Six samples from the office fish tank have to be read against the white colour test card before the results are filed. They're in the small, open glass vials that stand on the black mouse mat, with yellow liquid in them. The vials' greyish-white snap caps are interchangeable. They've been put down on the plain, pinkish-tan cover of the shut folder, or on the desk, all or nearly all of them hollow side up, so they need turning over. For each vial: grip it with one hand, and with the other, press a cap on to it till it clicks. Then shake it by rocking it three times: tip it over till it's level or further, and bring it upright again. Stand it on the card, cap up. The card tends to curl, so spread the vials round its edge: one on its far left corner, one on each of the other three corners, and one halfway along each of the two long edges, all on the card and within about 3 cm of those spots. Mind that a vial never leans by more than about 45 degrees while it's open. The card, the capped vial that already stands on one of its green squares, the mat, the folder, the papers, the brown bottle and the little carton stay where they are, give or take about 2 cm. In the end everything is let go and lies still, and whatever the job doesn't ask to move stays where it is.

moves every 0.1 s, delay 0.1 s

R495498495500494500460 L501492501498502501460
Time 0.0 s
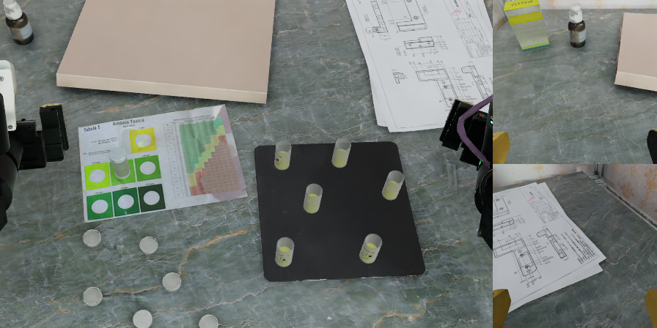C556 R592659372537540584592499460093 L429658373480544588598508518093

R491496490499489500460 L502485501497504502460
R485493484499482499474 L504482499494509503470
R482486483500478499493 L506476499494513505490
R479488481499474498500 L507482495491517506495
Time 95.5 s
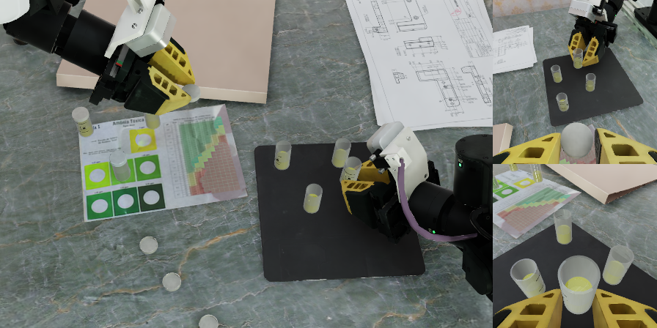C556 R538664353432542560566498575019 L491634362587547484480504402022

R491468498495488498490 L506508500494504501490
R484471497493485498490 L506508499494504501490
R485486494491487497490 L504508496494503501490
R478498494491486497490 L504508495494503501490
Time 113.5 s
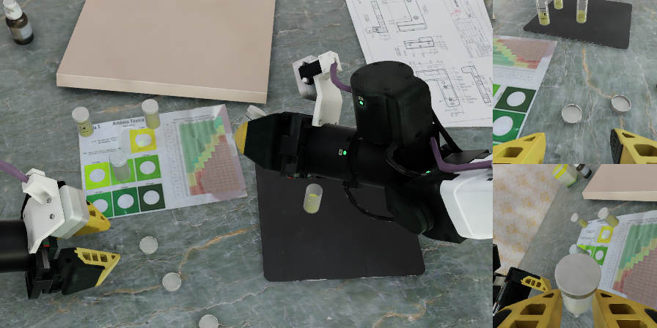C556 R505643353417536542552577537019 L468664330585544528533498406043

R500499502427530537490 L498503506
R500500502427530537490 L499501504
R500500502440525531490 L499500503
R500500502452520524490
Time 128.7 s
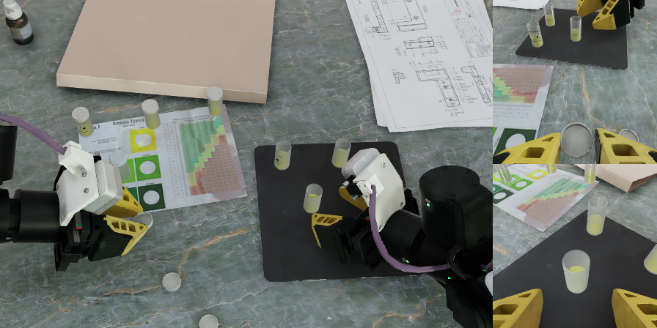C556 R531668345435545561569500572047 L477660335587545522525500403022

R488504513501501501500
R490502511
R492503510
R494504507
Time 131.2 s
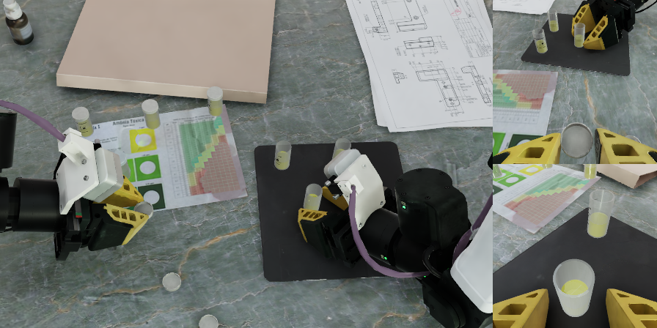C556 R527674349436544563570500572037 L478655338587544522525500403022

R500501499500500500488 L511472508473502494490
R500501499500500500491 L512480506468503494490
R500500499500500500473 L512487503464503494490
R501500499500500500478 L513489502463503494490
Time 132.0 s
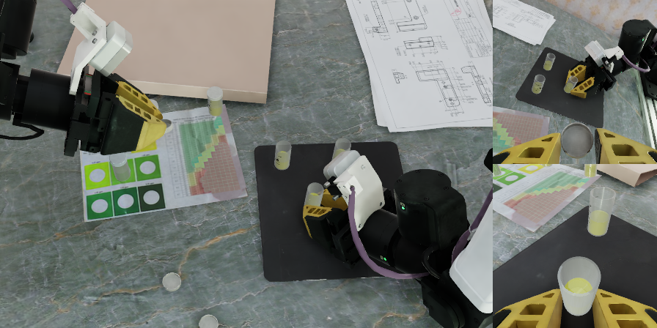C556 R527674349436544563570500572020 L484633351593537503519459411022

R501493499 L513490505464502494490
R501490499 L513490506464502494490
R501489499 L513491507464502494490
R502491497498499499490 L513492507464502494490
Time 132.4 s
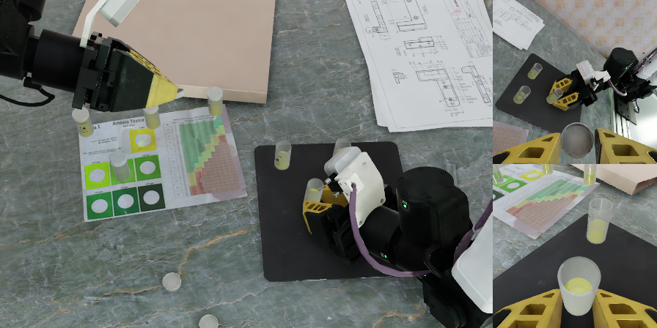C556 R527671349435542564570499572020 L488626357595530494515437424022

R502490496497498500490 L513493508464502494490
R502488496497497500490 L512494509464502495490
R501477497499494503490 L512495510464502495490
R499468497500490505490 L512497510464502495490
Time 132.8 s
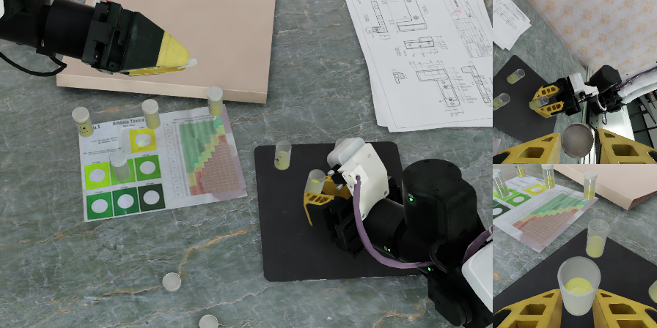C556 R527666349434540564569499572020 L491621363597522486510419442022

R499474498499491504490 L509502504470502496490
R492472501500488506490 L507505501474501497490
R487473501500485507490 L506506500477501498490
R489476502501486507490 L506506502481501498490
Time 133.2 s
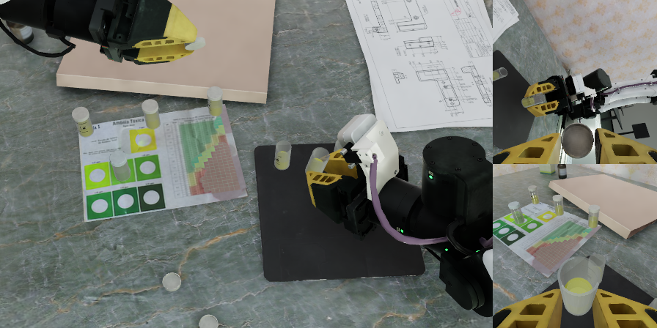C556 R526655351427532560564501577020 L493618366597515482507409460022

R483472506503485509490 L506509501471500502490
R476472510504484510490 L505512499460498505490
R476475511504486510490 L504513498459498506490
R473476515505486511490 L504513498449496508490
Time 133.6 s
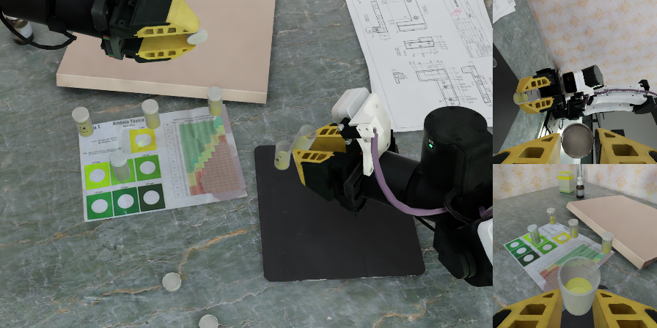C556 R520648354418524552554503584020 L494617367597513481508403478022

R470476516506485513490 L504513498440495510490
R471476515506486512490 L504514498442496510490
R469474514507485513490 L503514498439495511490
R468472509507485513490 L504514498437495511490
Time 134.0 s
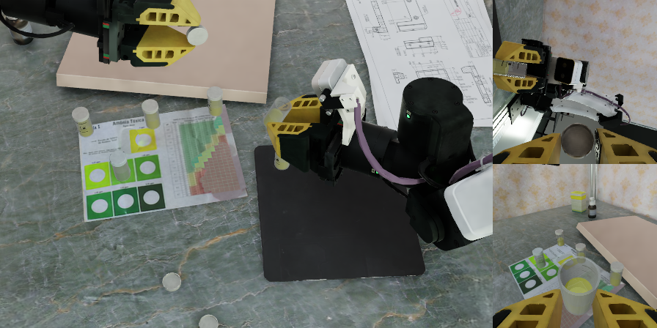C556 R513644361411513544545505589020 L494617367597512481517405525022

R467475508507485512490 L504514499439495511490
R471479503506486511490 L504514499442496510490
R476482501505488510490 L504514499447496509490
R480485500504489509490 L504514499452497508490
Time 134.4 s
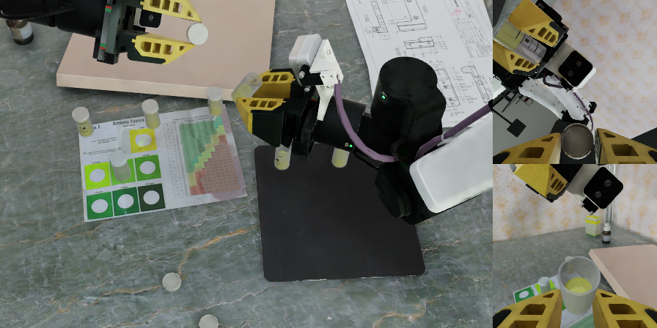C556 R503639365406500534534504594020 L494617366597512481522430568022

R483487500504491507490 L504514499458497507490
R486489499503492506490 L504514499464498506490
R489491499502493504490 L504514499470499505490
R490493499501494503490 L503514499471499504490
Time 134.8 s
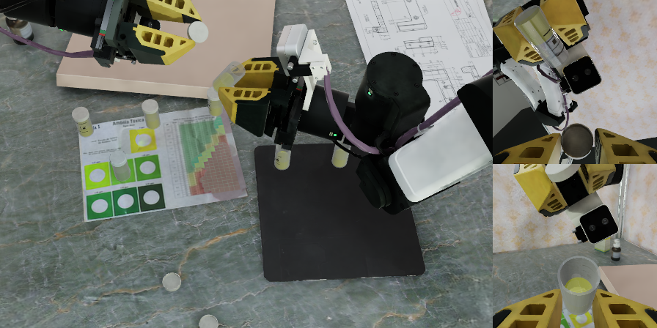C556 R498635366404492527527502596020 L494617366597512481522457588022

R490495499501495502490 L503514499468498505490
R489497499500496501490 L504514498464498506490
R489498500500496500490 L504514498463498506490
R492500500499497500490 L503514498471499504490
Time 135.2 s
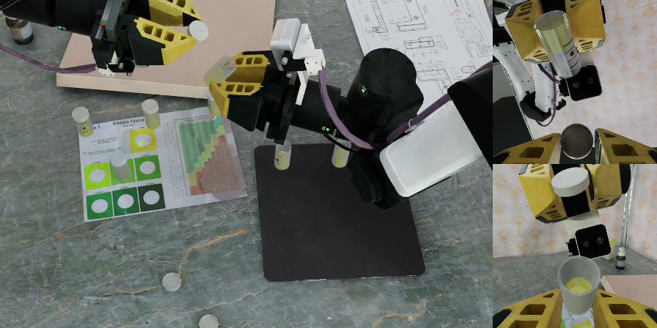C556 R496633366403489524524501597020 L494617366597512481521479596022

R495502501 L503514498479500503490
R497505500498498499490 L504514498485500502490
R497504501 L504514499487500501490
R497504500 L504514499489501501490
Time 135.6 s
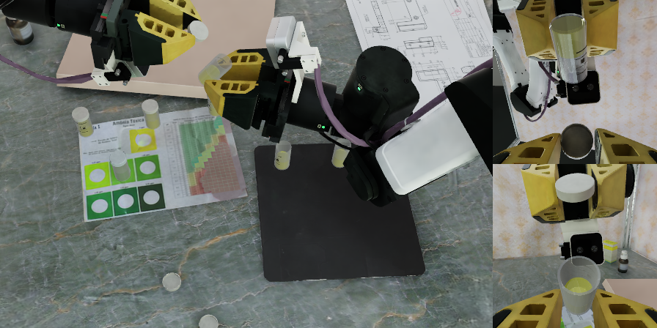C556 R495632366403488523523500597020 L494617366598512481520492598022

R497503500 L503514498491501500490
R498504500 L503513498492501500490
R498503500 L502510498494501500490
R499503500 L500507498496500500490
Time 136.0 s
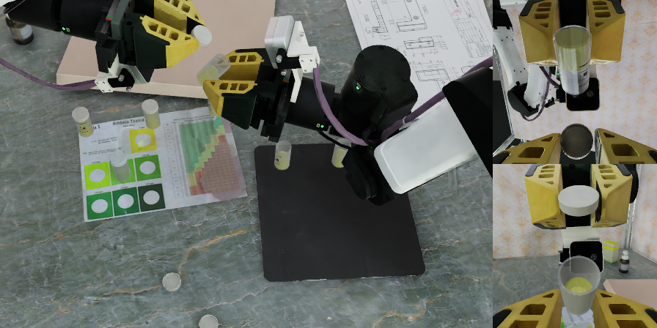C556 R494633366403488522522500598020 L494619366597511480520498598022

R499503500 L500505498497500500490
R500503500 L499503499
R500503501
R500503501
